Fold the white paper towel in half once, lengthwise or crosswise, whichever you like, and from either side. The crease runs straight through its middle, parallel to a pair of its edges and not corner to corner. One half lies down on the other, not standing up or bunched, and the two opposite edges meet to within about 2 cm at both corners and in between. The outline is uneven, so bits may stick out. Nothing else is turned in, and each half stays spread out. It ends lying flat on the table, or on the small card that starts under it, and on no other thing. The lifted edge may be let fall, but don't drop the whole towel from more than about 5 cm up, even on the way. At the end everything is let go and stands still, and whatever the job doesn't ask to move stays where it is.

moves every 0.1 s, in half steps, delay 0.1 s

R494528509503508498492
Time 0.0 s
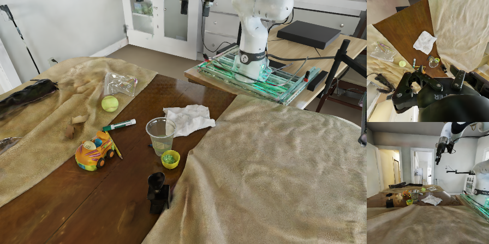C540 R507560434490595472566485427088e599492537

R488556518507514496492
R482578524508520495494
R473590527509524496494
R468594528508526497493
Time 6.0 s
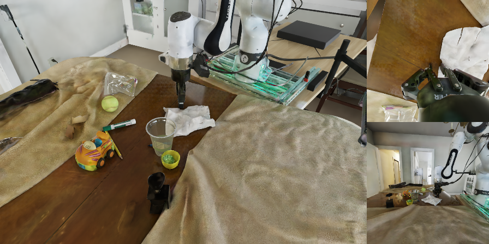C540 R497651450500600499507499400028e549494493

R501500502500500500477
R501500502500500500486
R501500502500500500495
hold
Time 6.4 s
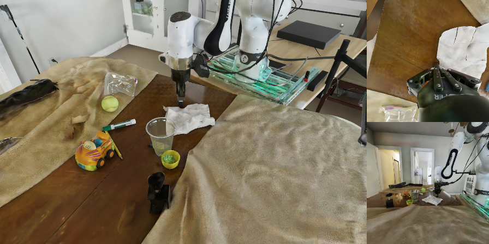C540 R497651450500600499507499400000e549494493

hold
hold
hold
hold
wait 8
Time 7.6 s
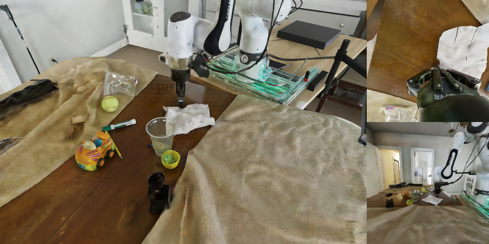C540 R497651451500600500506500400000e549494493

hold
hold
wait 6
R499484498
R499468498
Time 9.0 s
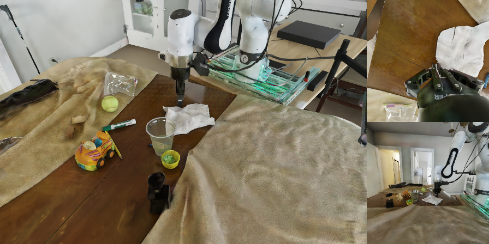C540 R496649450499600498505498400016e551493494

R513478523505502497515
R512480518505502497507
R512484514
R509486511
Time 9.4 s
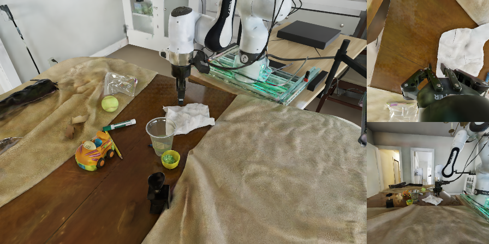C540 R497647452499600499505499400036e553492496

R508486509
R507486510
R504486507
R503490505
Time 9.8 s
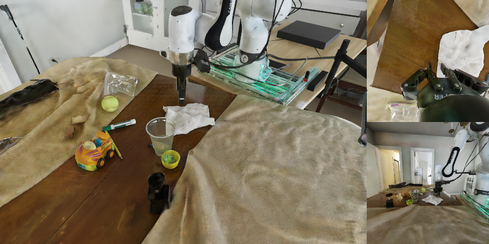C540 R498646453500600500505500400036e554491497

R502494503
hold
hold
R500504500
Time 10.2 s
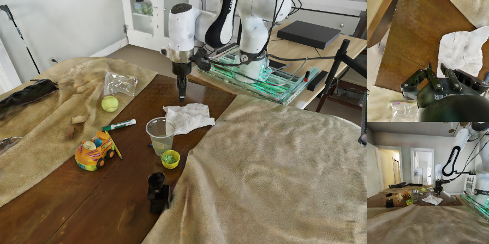C540 R498645453500600500504500400036e555491498

hold
R497504499
R497504499
R497502499
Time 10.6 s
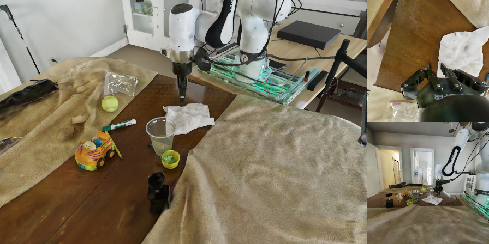C540 R499645453500600501504501400036e555491497

R497502499
R497502499
R497502499
R497502499
R497502499
R497502499
R497502499
R499502498
R499502498
R499502498
R498506497
R495510496500498500500
R493514493
R491516489498496501500
R489518490
R489520490
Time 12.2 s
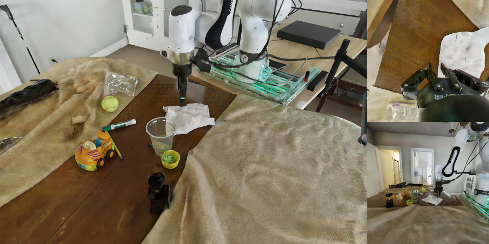C540 R499646454501600501505501400036e554491497

R490518492
R490518492
R490518492
R490516492
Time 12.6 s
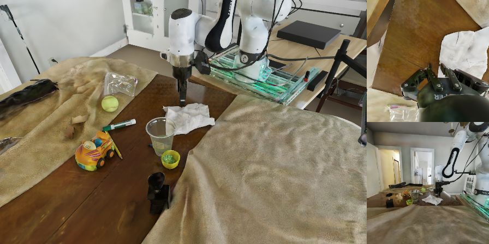C540 R499649453501600501505501400036e552492495

R491518494
R491518494
R491516494
R500500500500500500500
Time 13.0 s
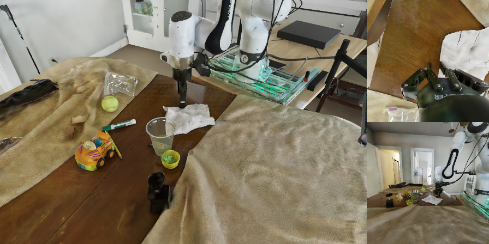C540 R499651453501600501505501400036e550493494

hold
hold
hold
R500500500500500500465
R500498500500500500465
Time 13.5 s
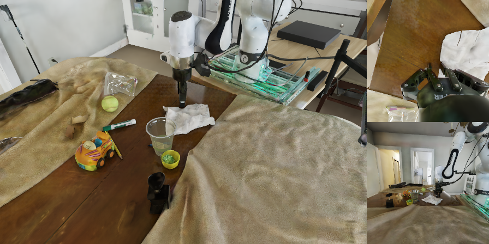C540 R499651453501600501505501400034e550493494

R500498500500500500467
R502498499500500500477
R502498499500500500486
R502498499500500500495
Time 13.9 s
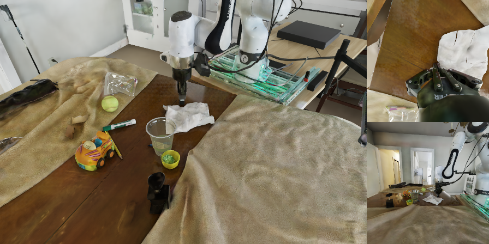C540 R499651453501600501505501400003e550493494

hold
hold
hold
hold
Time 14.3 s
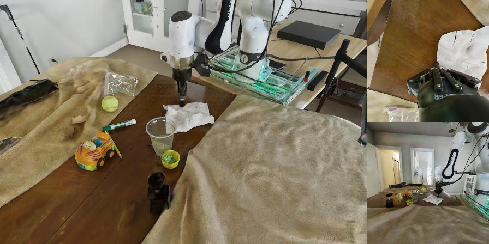C540 R499651453501600501505501400001e551493494

hold
R500484500
R500470500
R497468502500500500535
R491468504498498501535
R489472505497498499532
R493482507497498499523
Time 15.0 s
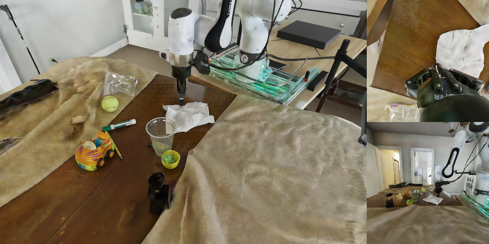C540 R498648453500600501505501400016e552492495

R495488508499498498515
R498492508499498498506
R500492507
R500492507
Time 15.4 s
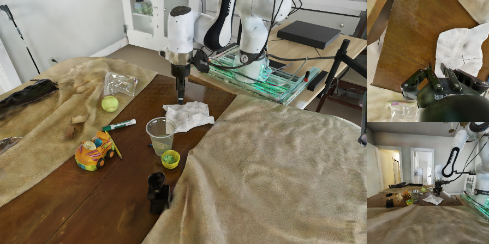C540 R497647453499600500505500400036e553492496

R500492507
R500492507
R501494504
R503496501
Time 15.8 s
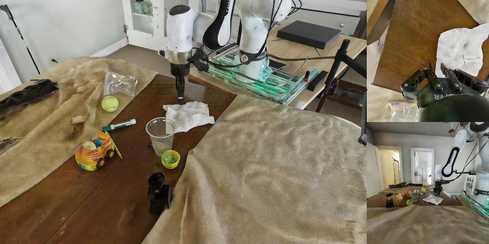C540 R496646454500600500506500400036e553491497

R504500499
R506502498
R504502499
hold
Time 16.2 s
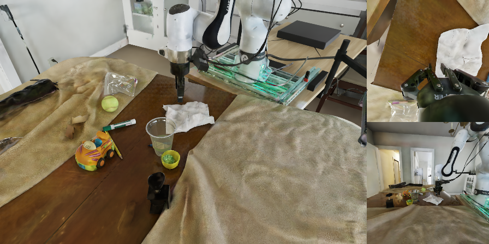C540 R497646454500600500506500400036e554491497

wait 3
R500506500
R500512500
R499514498
R498518497
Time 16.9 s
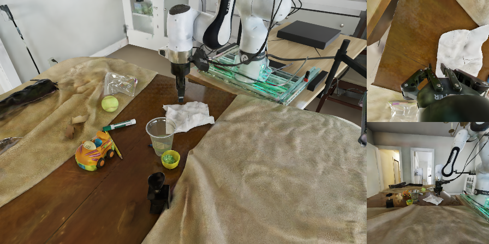C540 R497646454501600500506500400036e554491497

R495524496
R495524496
R494530494
R491532494
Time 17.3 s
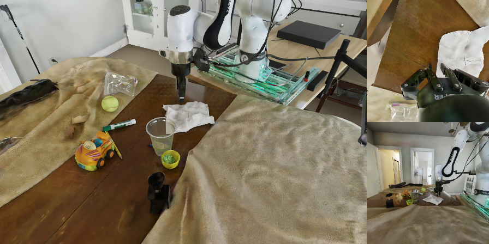C540 R498647455501600501506500400036e554491497

R491532494
R491532494
R488534493
R488530493
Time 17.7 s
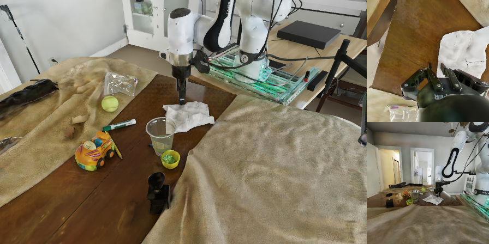C540 R498649455501600501506500400036e552492496

R488532493
R488534493
R486532493
R500500500500500500500
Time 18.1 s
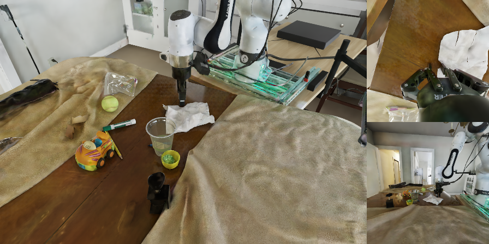C540 R498651455501600500506500400036e551493495

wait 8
R500502500
hold
hold
hold
hold
hold
hold
hold
R500514500
R500516500
R500518500500500500465
R500518500500500500465
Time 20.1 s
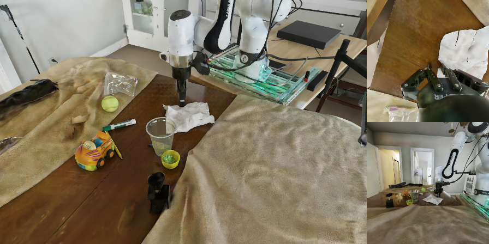C540 R498651455501600500506500400034e551493495

R500518500500500500468
R499518503500500500477
R498518504500502500486
R499518506500502500492
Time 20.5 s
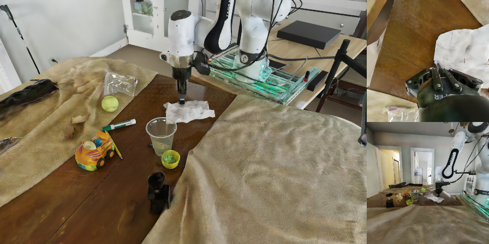C540 R499650454501600500507500400009e551493495

R499518506500502500492
R499518506500502500492
R499518506
R499518506
R498518504
R498518504
R498518504
R498518504
R498518504
R498518504
R500500500
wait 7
R500468493511500502492
R500434486524500504492
R501408468538500506492
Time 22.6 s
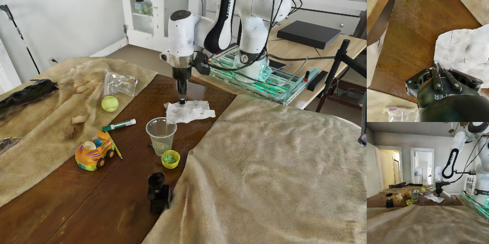C540 R499650454502600501507501400009e551493495

R493390449544500509492
R490390433549502513492
R486398423551502512492
R483428430544504512492
